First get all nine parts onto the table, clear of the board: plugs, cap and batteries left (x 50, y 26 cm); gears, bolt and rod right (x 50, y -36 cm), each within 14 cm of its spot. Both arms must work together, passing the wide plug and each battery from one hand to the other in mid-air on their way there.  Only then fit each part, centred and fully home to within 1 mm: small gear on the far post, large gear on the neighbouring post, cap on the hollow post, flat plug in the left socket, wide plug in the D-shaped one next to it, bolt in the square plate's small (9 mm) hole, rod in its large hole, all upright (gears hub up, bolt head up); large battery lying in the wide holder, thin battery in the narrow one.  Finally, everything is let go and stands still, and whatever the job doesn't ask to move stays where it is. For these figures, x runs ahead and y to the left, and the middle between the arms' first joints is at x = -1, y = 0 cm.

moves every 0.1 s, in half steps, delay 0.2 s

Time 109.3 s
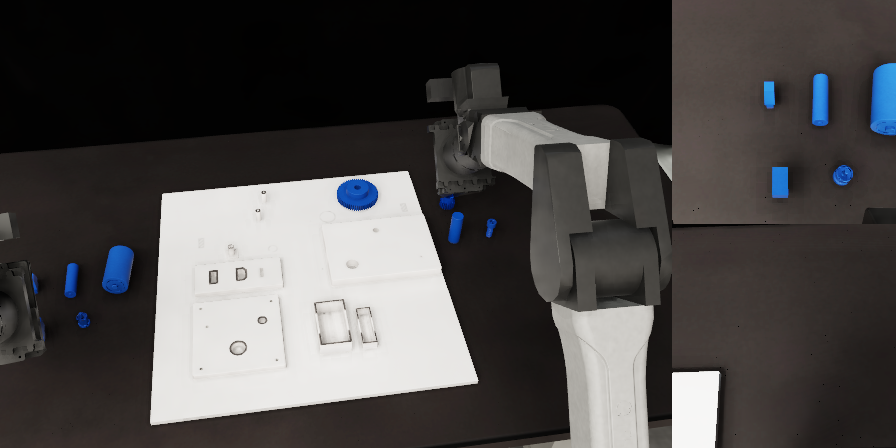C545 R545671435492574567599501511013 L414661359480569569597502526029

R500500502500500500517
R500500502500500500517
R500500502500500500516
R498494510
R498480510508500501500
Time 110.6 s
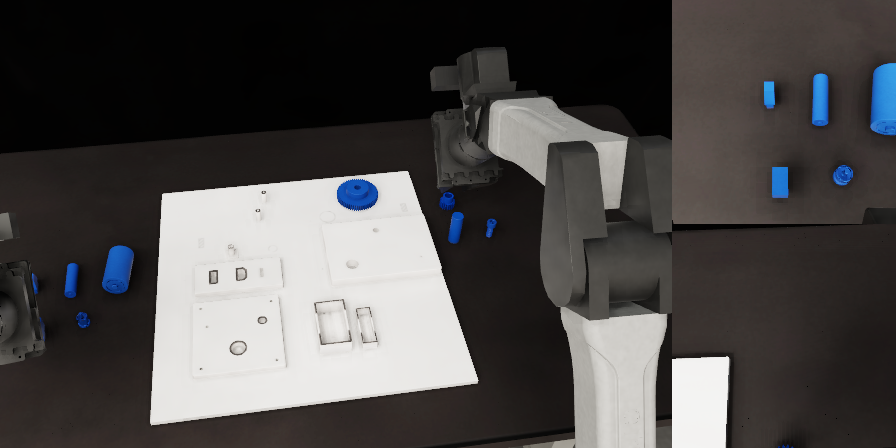C545 R546664431492575566599501511029 L414661359480569569597502526029

R404468470512478502508
R376492466516472503512
R365506472518472503505
R382506488524476504508
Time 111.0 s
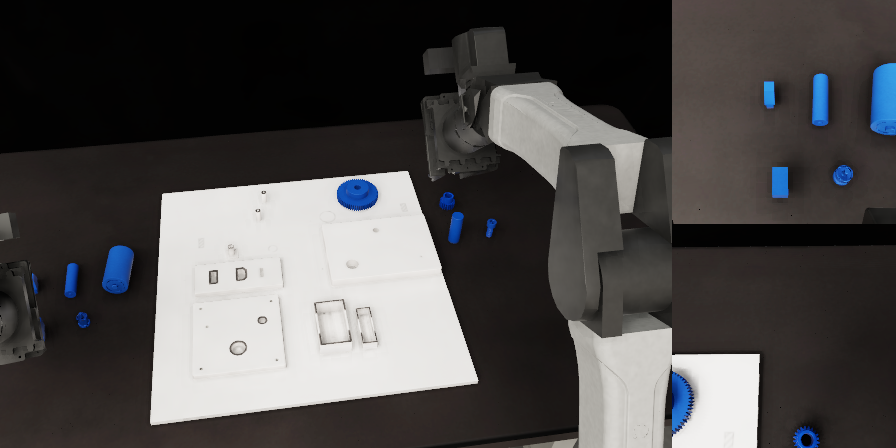C545 R539655425488574566599501516038 L414661359480569569597502526029

R398500503527480507500
R430492515529488508500
R450488525529492508500
R468480531527496507500
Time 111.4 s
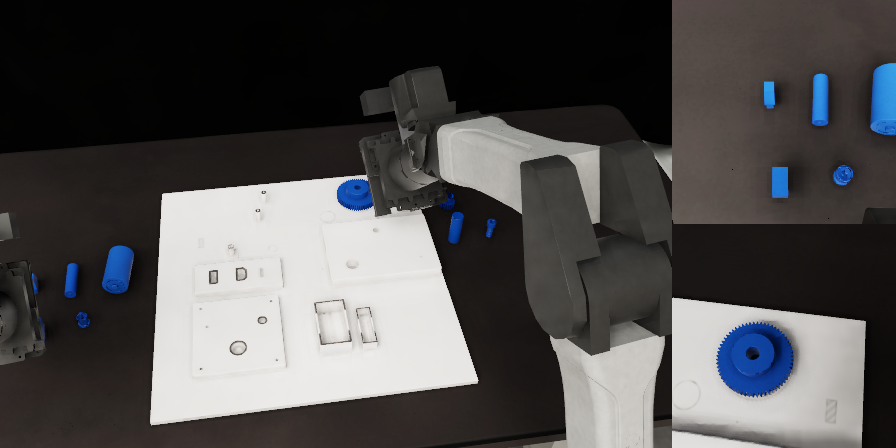C545 R522663417480575563596501530046 L414661359480569569597502526029

R476478530523498506500
R478472528521498506500
R479474525519498506500
R480476521517498505500
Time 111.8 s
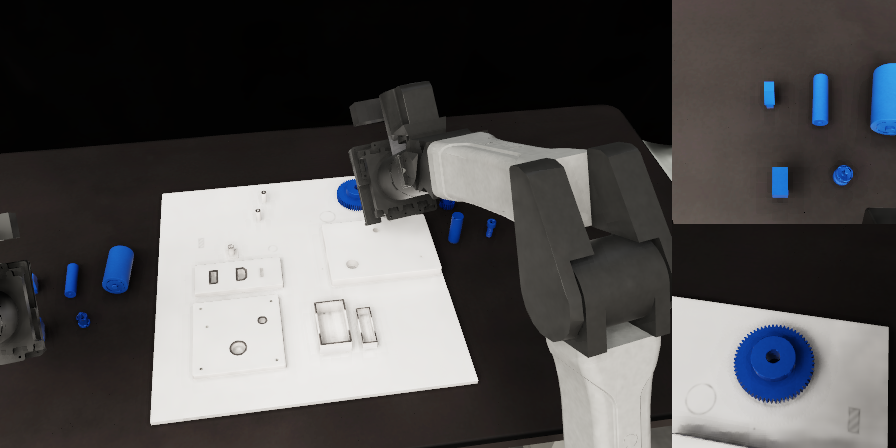C545 R520665418478571566595501531046 L414661359480569569597502526029

R481478517516498503500
R483478517514498503500
R483478517514498503500
R483480515514498503500
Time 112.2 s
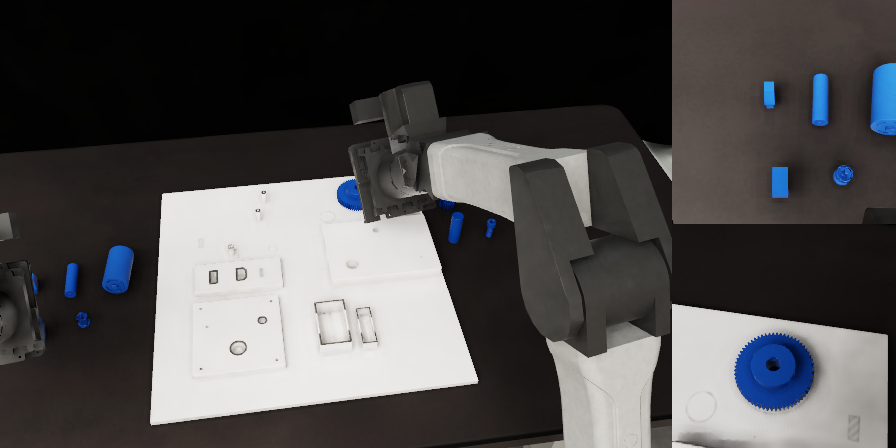C545 R520665418477570567595501531046 L414661359480569569597502526029

R488482512512498502500
R494486509508500501500
R499486508
R501490504
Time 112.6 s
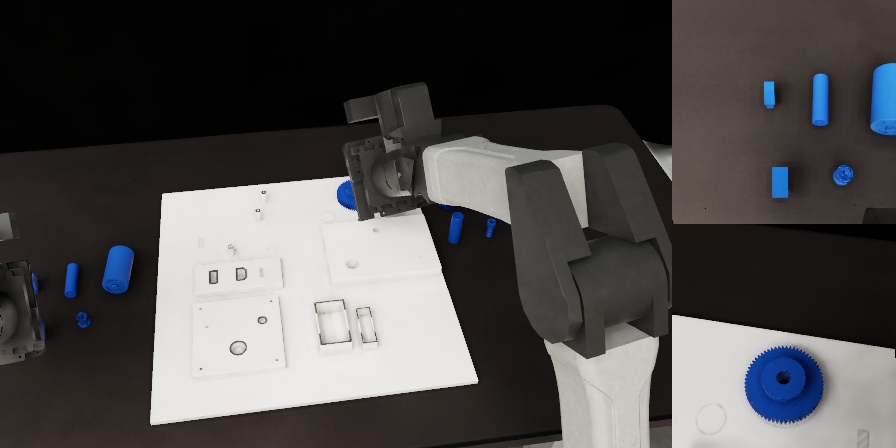C545 R517663420476567570595500532046 L414661359480569569597502526029

R502494502
hold
hold
hold
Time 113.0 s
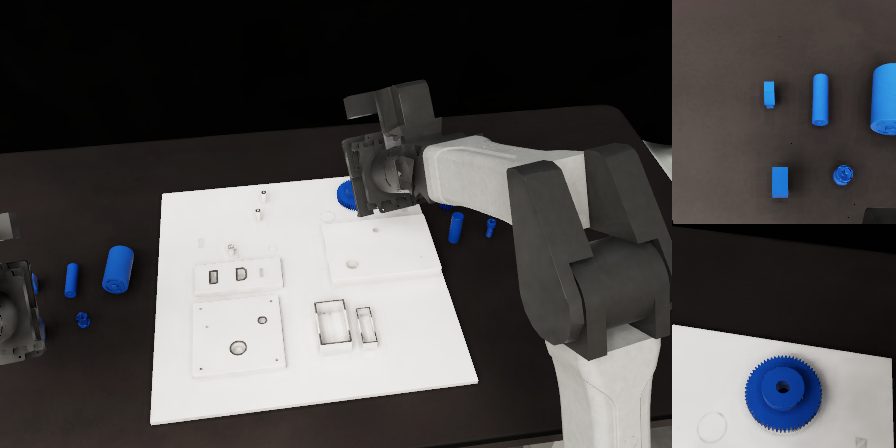C545 R517662420476565572595500532046 L414661359480569569597502526029

R491496527
R481492555
R474492574
R482522550492500499500
R492580519479500494500
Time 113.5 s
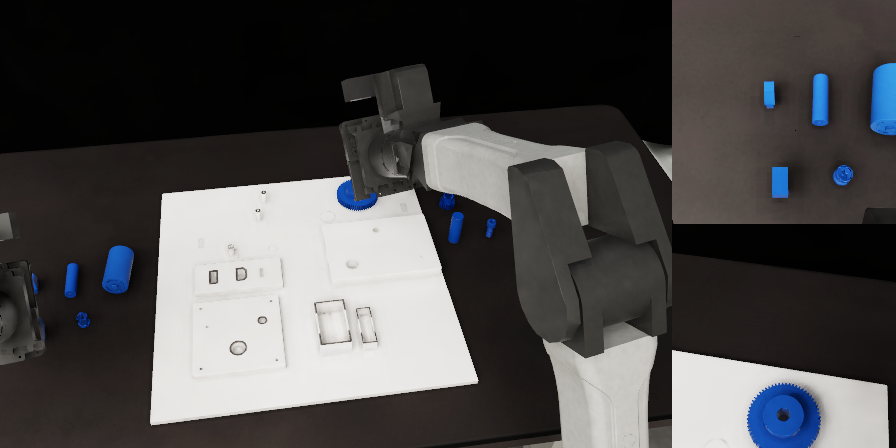C545 R515654427475560576595500532046 L414661359480569569597502526029

R500614502471500490500
R497618506473500491500
R498602502477500494500
R500584502481500494500
